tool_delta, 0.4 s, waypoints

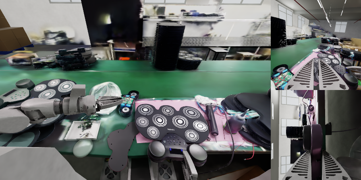R 231 547 227, 10 18 98, -1 98 -18, 34. L -78 364 414, 93 14 34, 35 -10 -93, 13. Base. Camera 558, 0 59 81, 100 -1 0

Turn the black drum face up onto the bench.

R499501501500500501466 L500500500500500500501 B500500500
